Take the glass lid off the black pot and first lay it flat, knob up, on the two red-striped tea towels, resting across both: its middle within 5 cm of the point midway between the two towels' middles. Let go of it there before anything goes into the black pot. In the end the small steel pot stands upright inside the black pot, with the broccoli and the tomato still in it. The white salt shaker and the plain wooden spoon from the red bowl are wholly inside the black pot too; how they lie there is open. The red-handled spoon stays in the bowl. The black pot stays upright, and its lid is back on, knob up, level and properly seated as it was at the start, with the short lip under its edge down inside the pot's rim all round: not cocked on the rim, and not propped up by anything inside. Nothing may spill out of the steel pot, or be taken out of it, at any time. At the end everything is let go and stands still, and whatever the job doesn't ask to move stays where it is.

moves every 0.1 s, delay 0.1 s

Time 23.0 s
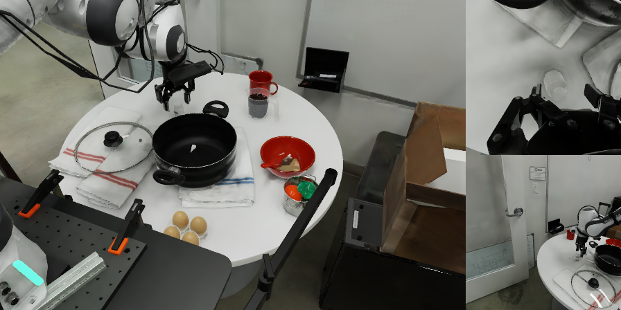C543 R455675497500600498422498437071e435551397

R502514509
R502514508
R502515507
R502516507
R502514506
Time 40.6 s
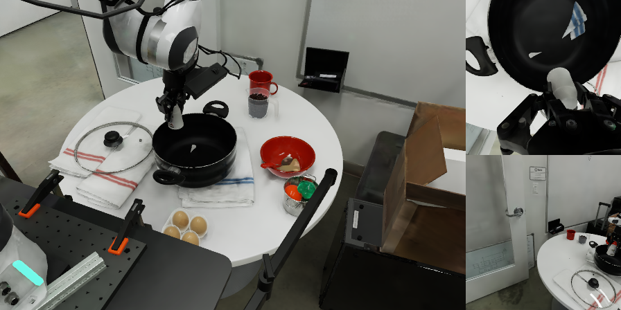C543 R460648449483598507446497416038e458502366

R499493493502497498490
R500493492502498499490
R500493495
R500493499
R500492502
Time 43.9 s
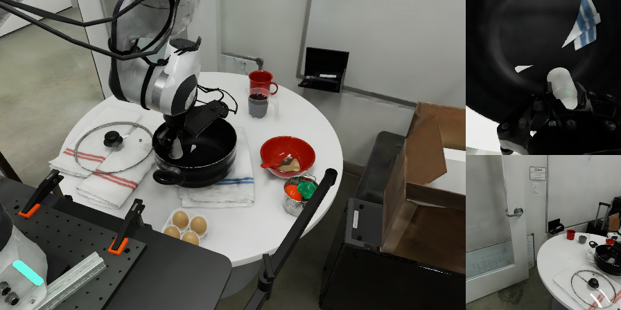C543 R458673445483598509448499415038e463519374

R505520505
R505521505
R505520504
R505517504
R505515504
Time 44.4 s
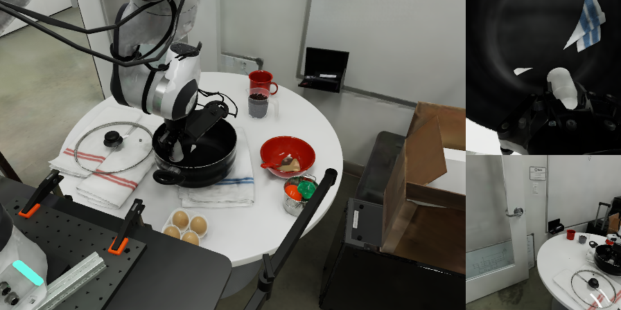C543 R458676445483598509448499415038e463522375

R505513504
R505511504
R505511504
R505511504
R503510504
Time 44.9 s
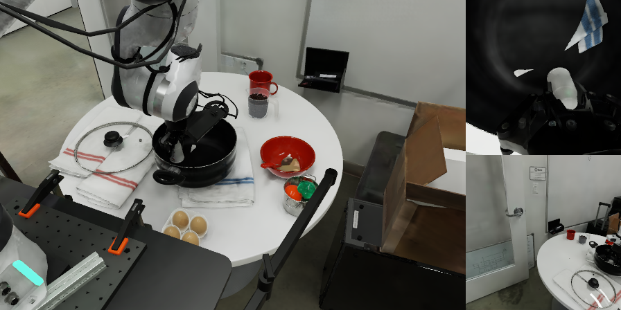C543 R459677445483598509448499415038e463523376

R502508503
R501504502
hold
hold
R501498499
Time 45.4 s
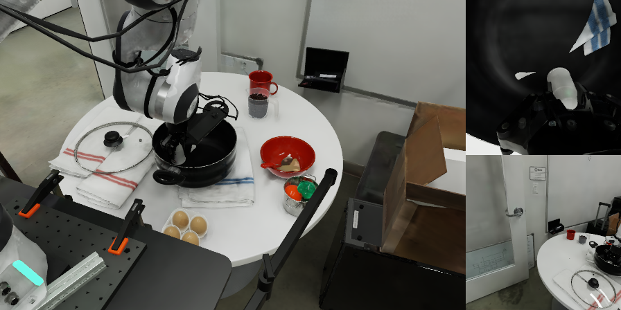C543 R459680446484598508448499414038e462525377

R500498499
R500498498
R499498498
R499498498
R499498498
R499498498
R500498498
R499498498499500500521
R499498498499500500521
R499498498499500500521
R499498498499499500514
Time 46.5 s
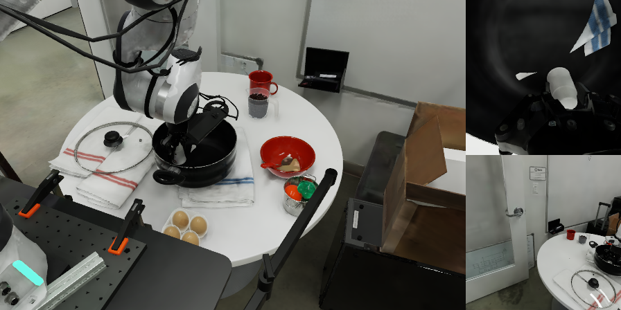C543 R459680447485598509448499414049e462525377

R499498498499499500505
R500498498
R500498499
hold
hold
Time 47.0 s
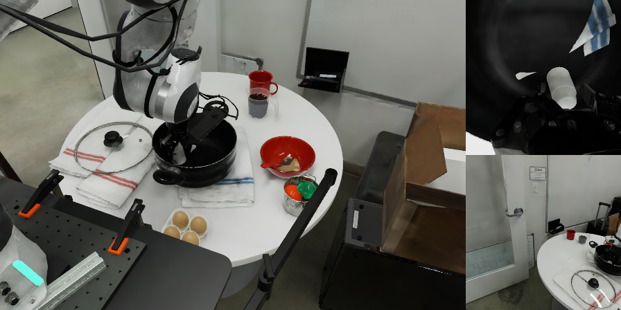C543 R459680446485598508448499414058e462525377

hold
hold
hold
R499493500
R499484500
R500467500
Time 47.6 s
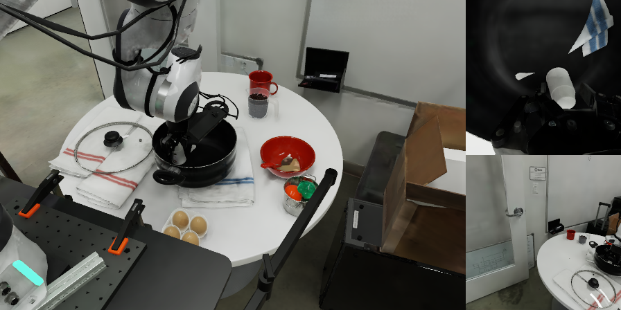C543 R460679446485599507449499414058e462523377

R501451499
R502435497
R503424495
R513427491500498500460
R522434487500495499460
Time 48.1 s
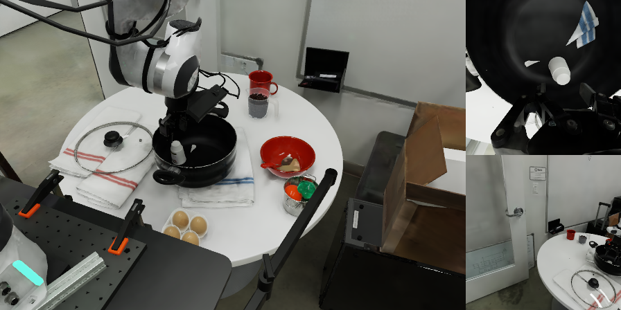C543 R461661448485599508450499413056e461512371

R533457485500489499460
R540476485500485499460
R538491489501484499463
R539500493501483499473
R542503498502482499482
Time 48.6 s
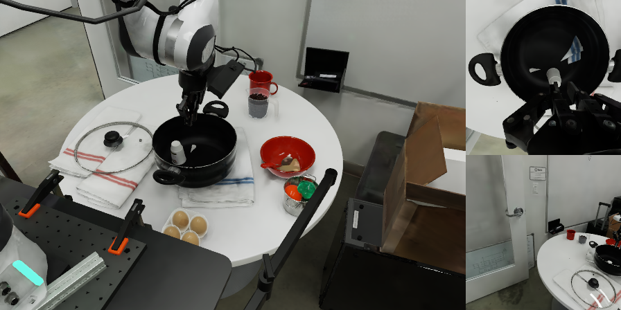C543 R474646441488599504463499407013e462500360

R543503502502482499491
R546505504502482499500
R548507504502482499500
R547509505502482500500
R547510505502482500500
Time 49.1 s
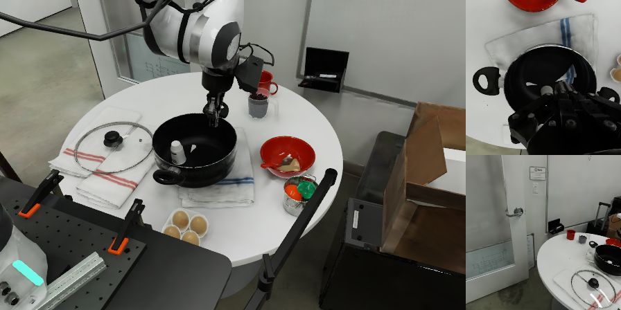C543 R490645437492600500485499401000e466502356

R548510506503482500500
R547510506503482500500
R548510506503482500500
R549510505503482500500
R548510505503482500500
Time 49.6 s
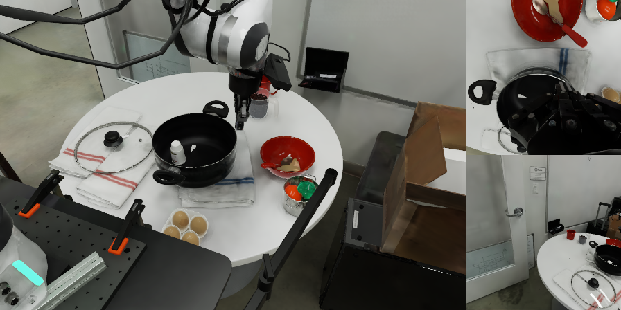C543 R507645433495600498507499400000e471506353

R549510505503482500500
R549511505502482499500
R548511506502482499500
R548516506503481499500
R547521505503479499500
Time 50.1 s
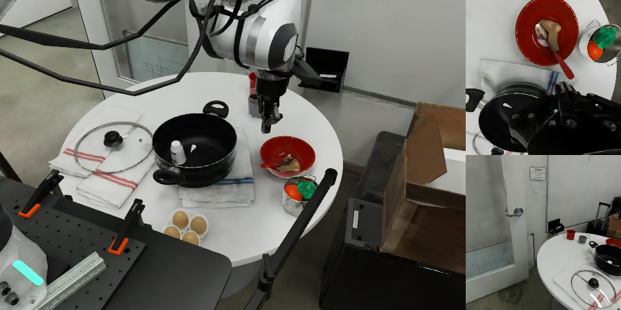C543 R525645431499600497530497405000e475512351

R539522506503483500500
R530529507503489501500
R522533509503493502500
R516534509502496502500
R514533509502497501500
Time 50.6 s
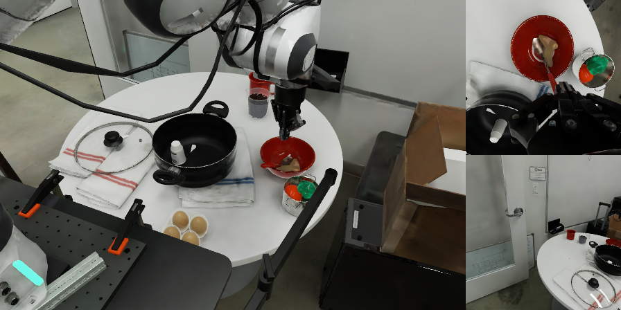C543 R536650429501600498545497411000e479519350

R514529508
R512523508
R510520508
R509519509e506525502
R508520509e506525502
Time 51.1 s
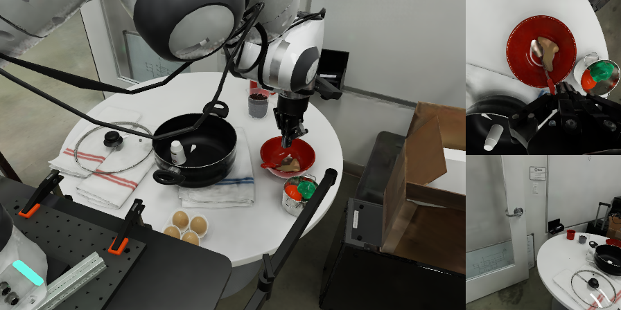C543 R538656429501600498546498411000e481525351

R506521509
R504521509502501502500
R504519509502502502500
R504515509503502501500
R504512509503501501500
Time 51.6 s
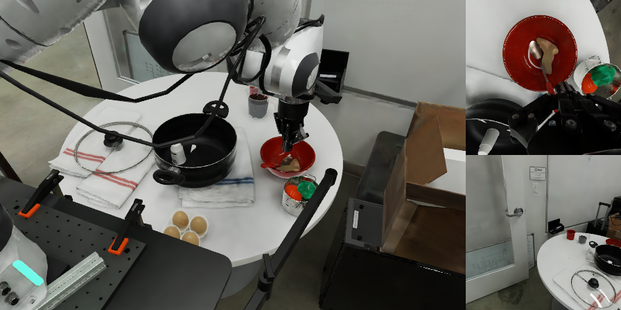C543 R538660429501600497548497412000e482529351

R503510509
R503510509503501501500
R503510509503501501500
R503509508
R502508506
